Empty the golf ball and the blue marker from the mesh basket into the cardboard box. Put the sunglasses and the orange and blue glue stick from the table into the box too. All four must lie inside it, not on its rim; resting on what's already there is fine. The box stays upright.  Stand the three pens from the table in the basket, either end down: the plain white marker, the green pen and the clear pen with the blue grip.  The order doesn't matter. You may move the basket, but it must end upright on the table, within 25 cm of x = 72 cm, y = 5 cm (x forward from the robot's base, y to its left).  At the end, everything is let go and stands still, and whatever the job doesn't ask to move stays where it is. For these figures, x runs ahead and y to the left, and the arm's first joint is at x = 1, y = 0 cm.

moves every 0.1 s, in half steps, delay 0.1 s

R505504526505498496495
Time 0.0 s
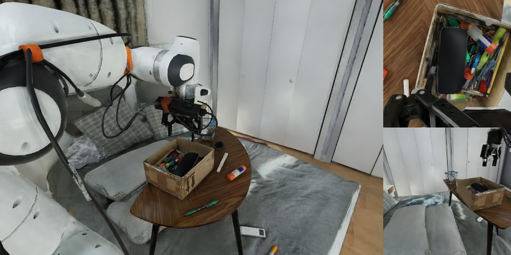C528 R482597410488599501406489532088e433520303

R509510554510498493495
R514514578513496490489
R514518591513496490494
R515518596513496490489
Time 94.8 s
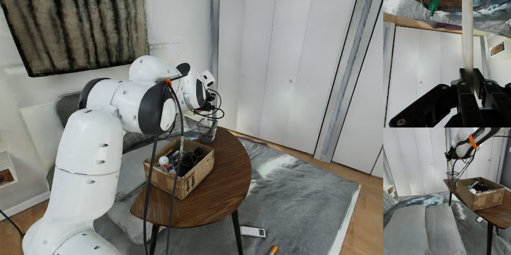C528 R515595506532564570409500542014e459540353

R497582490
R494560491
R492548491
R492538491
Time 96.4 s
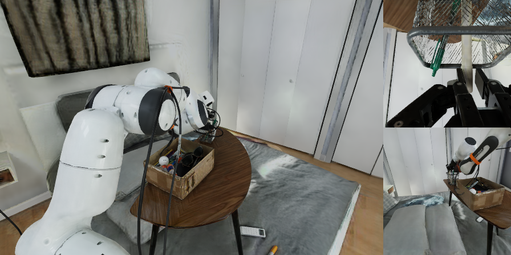C528 R514616503533564569410500543026e459543358

R497502498
R497502498
R498504496
R500504497
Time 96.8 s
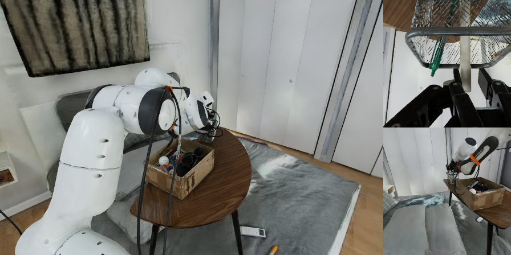C528 R514616503532563570409500542029e459543358

hold
hold
hold
hold
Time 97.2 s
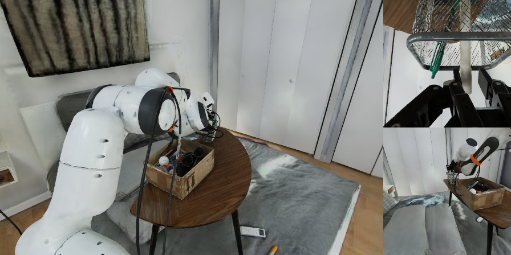C528 R514617503532563571409499542029e459543358

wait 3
R496484492
R492472484
R486460469494496501500
R478454453487490500500
R474466438474482501500
R474478428464476501500
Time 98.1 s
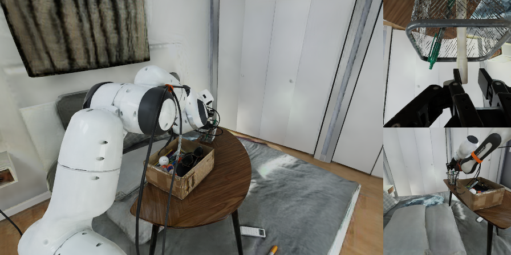C528 R512613502531563572409499541029e459542356

R471494426458468499500
R465504426456464499500
R462514427454462501500
R460516430456462502500
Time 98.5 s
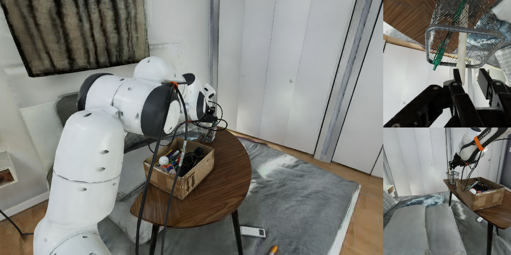C528 R510611494523574563405504530029e462537347

R460518433456460502500
R461518436456460502500
R464518441458460503500
R466520445459460504500
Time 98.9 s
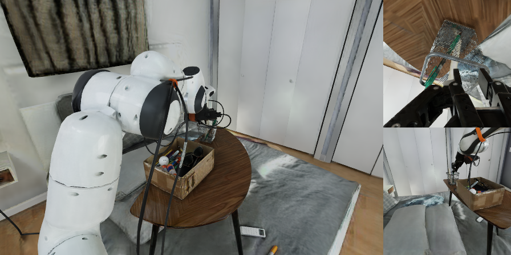C528 R506615483513588546401509509029e463534343

R470524450458460506505
R471528456460460507505
R475534464458460509505
R479542472460460507500
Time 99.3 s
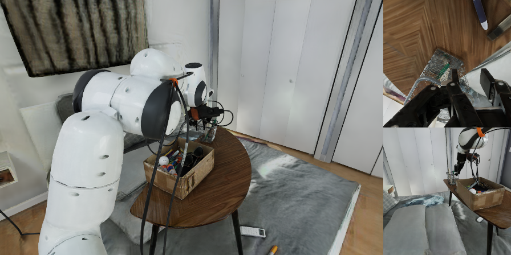C528 R502620474506596527401509491034e463535344

R482546477460458507500
R484550481460458507500
R486550482460460507500
R488548483458460506500
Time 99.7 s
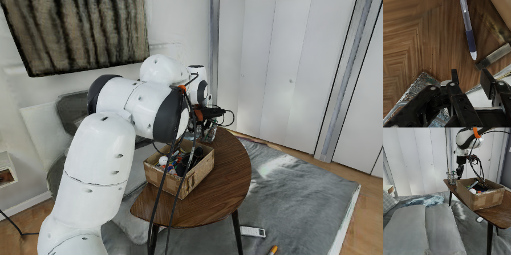C528 R500628468501600507404503472035e467540349

R489544484461462506500
R491538488466466505500
R494530491474470505500
R497516498482478504500
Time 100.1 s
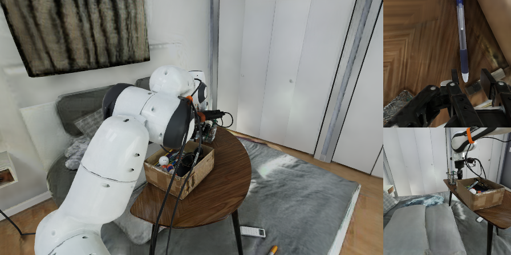C528 R499636464500599488409495458035e470548356

R500510500489484504500
R499506502492488504500
R500508500492490504500
R497508500493492502500
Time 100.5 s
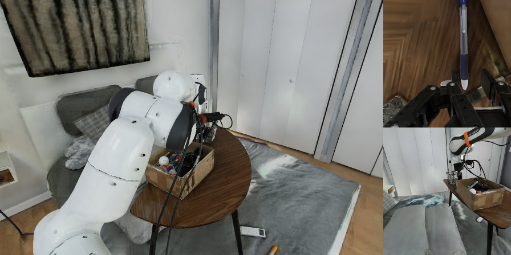C528 R499639463500599483412492454035e471551359

R497510500495492504500
R497512500495490504500
R497506500496492502500
R498500503496492502500
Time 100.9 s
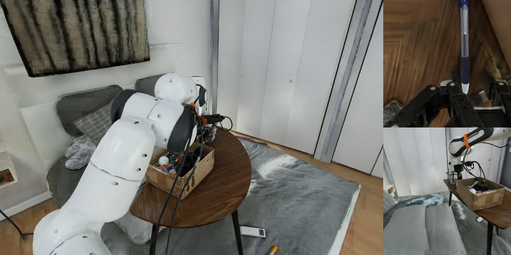C528 R499642463500598481412491453035e471553360

R498496503498492503500
R496492505499492502500
R498492503499492502500
R498492503499492502500
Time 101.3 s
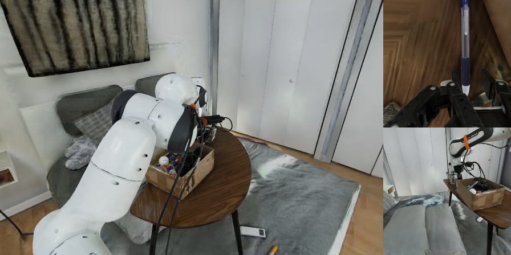C528 R499643462500598481412491453035e471553360

R498492503499494502500
R499494502
hold
hold
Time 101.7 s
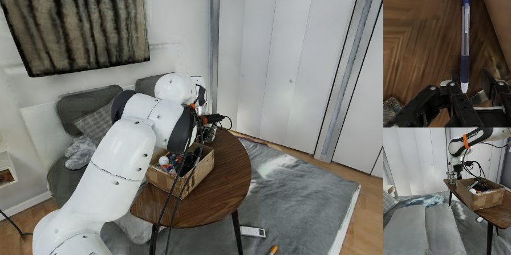C528 R498642463500598481414490450035e471553361

hold
hold
hold
hold
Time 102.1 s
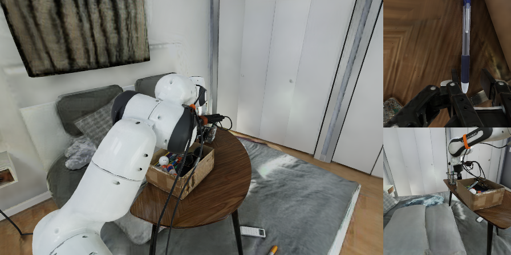C528 R498642463500598480414490450035e471554361

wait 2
R498504499
R498510499
R498520499
R500530497500502500500
R500532497
R500530500
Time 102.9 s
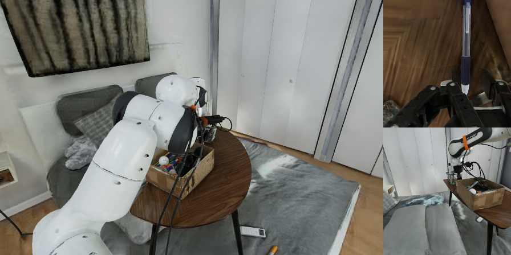C528 R498644463499598479414489450035e471554362

R500522503501502498465
R500514503502502497465
R501508506502502497467
R501506506504502498478
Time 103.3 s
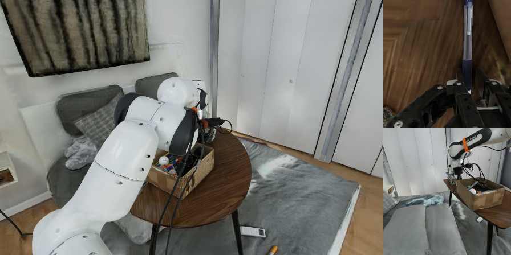C528 R498646462498598478414487450017e472556362

R501506506504502498488
R501506506504502498489
R500506503504502498489
R500506500502502497489
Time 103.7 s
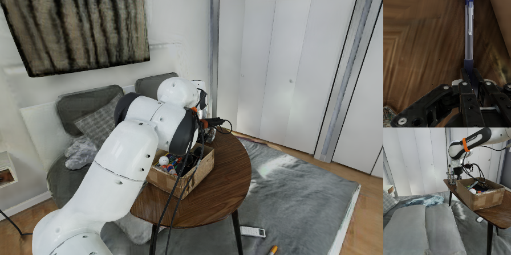C528 R498646463499598479414488450011e472556362

R498506499
R498506496
R498506496
R498504496
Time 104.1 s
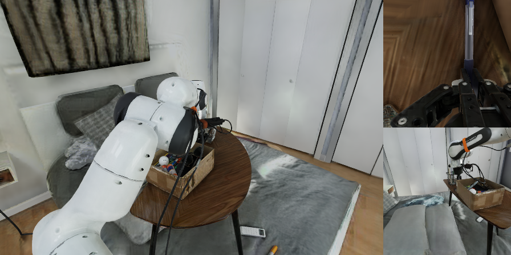C528 R498646463500598480414490451011e472555362

R500490500502502501490
R503474502
R504438515514504508490
R504404525528506513490
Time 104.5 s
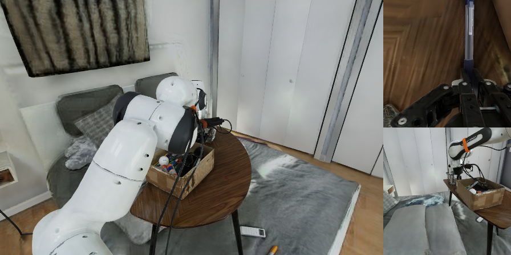C528 R499646464501598481413491451011e471554361

R500370533538508519490
R497348530545506524490
R494342528548504523490
R490346527549502522490
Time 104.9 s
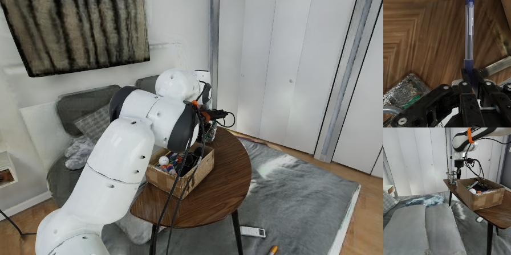C528 R500634470494600497411494454011e472550357

R487352528549502522490
R484356528549502522490
R487362530549502522490
R490368533549502522490
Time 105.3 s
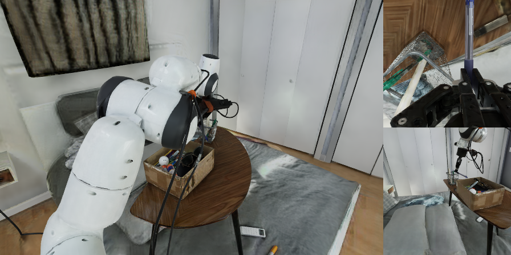C528 R500613477485596524410497457011e471541347

R496384539550502520490
R499396544550500520490
R506418555551500518490
R512434561553500520490e519506492
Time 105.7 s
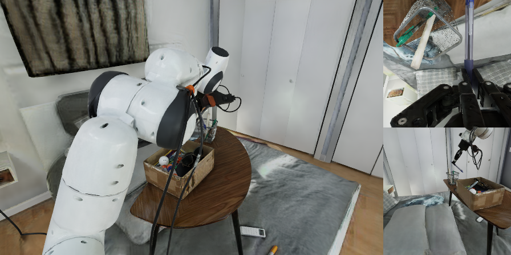C528 R502596485477583551408499461011e471537340

R515454566550500520490e532520501
R518468566544500518490
R516476562539498514490
R510474547530496513490
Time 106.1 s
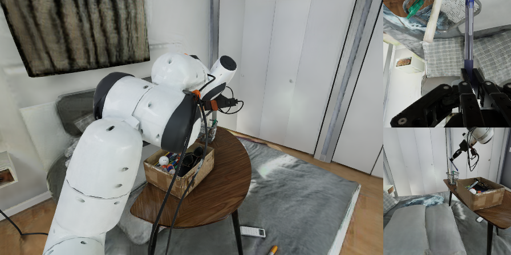C528 R505593493474568569406500465011e474539340

R508470543527494510490
R507464538526494509490
R507458538526494509490
R508456536526494509490
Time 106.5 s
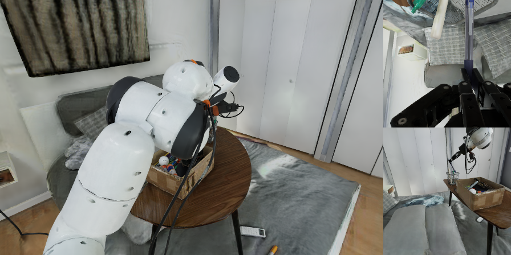C528 R507595498473561575406500466011e478542341

R509456534523494510490
R510456533523494510490
R510456533524496508490
R510456533524496508490
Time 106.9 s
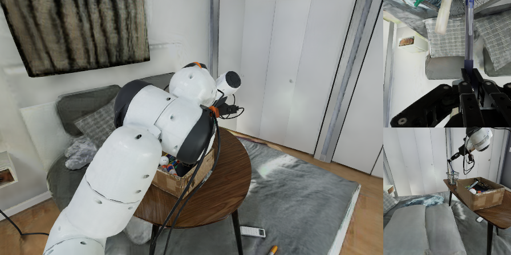C528 R508595501472555579406500467011e481545342

R508458526520494507490
R504456521515494506490
R505454516514494505490
R502452514513494502490
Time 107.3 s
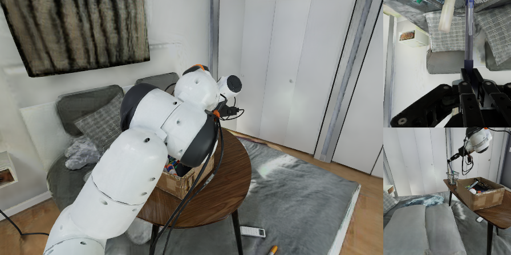C528 R509596503472552581405499468011e483547343

R500454513513494502490
R500456513512494504490
R503464510510494503490
R501478506506494502490
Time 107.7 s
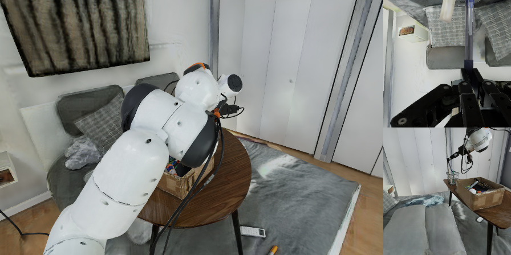C528 R509592504472549582406500467011e483548343

R499490502503494502490
hold
R496502499
R496502499
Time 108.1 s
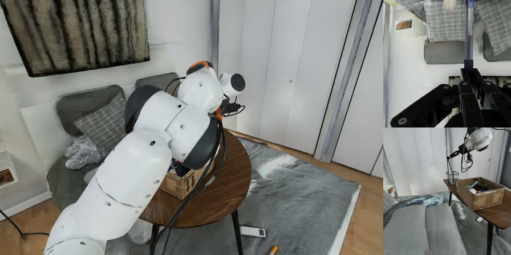C528 R510589505469546583406500465011e484549343

R496502499
hold
hold
hold
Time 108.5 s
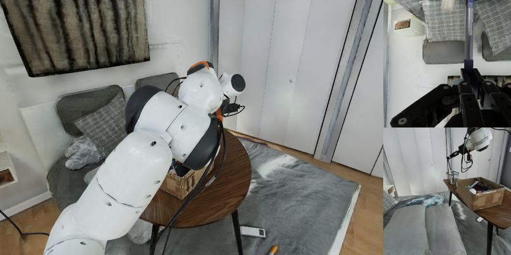C528 R509590505468546583407500465011e484549343

hold
R500510490498496499490
R500518483500490500490
R504538471502480501490
R507556460503472502490
R510568460504472501490
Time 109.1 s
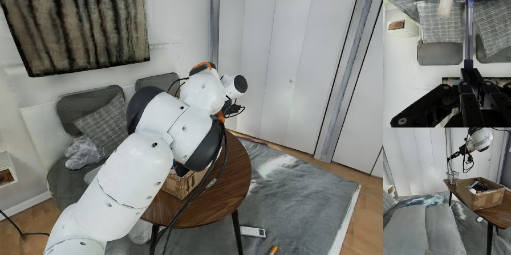C528 R509591503465547581408500460011e485549343

R512572464506476502490
R509574474506482502490
R503570482504488501490
R499552492502492501490
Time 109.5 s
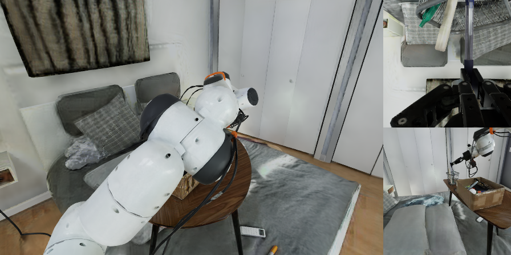C528 R511603496454545576414500448011e492555340

R496546495
R496538495
R498536493
R499536492
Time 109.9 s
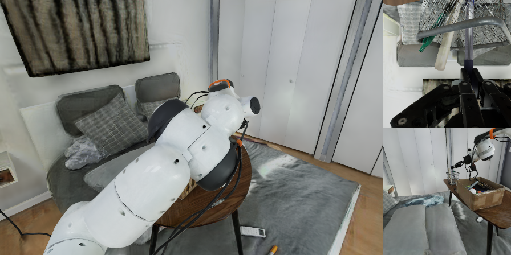C528 R511610496451543576416499446011e495559340

R500534493
R502528494
R502526494
R502528494
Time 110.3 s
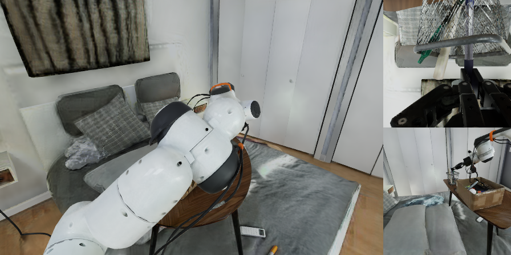C528 R511613495450543575416499445011e496560340

R503530492
R505530494
R505524496498504496519
R505520496499504494519
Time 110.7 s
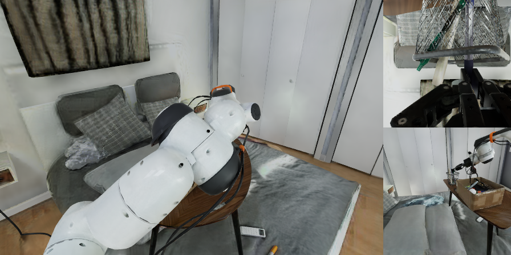C528 R511615495450543575417499445011e496561340

R504516498499504494519
R504512498498504496510
R502510497
R502510497
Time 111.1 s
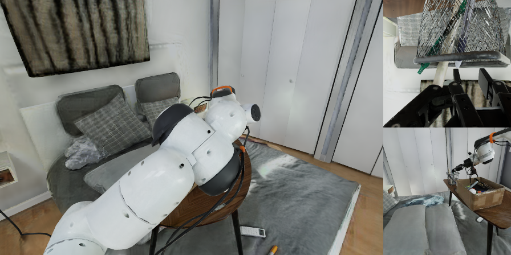C528 R511616495450543575416499445030e496561340

R501510498
R500506497
R500504497
hold
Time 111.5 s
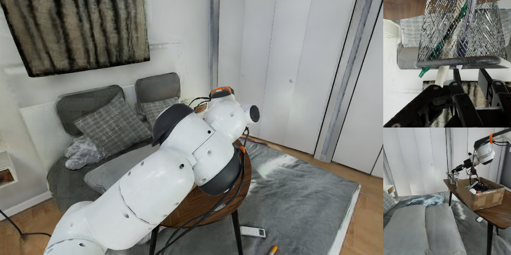C528 R511617495452543576416500447029e496561340

hold
hold
hold
hold
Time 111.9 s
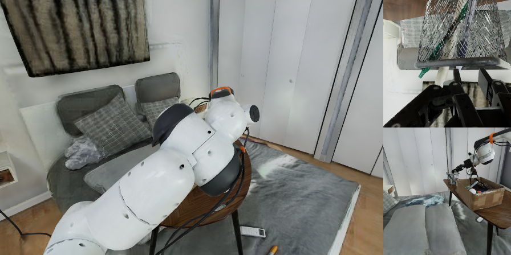C528 R511617494452544576416500446029e497561339

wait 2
R507486488
R514472478
R524440461498500499520
R531412448497498500520
R525402444497498500533
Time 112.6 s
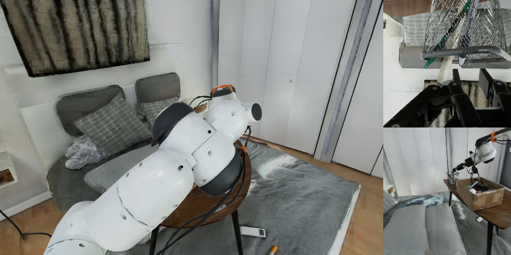C528 R514613492453544577415501447036e496559337

R518404446496498502523
R506438462496498502514
R494468478
R488492489
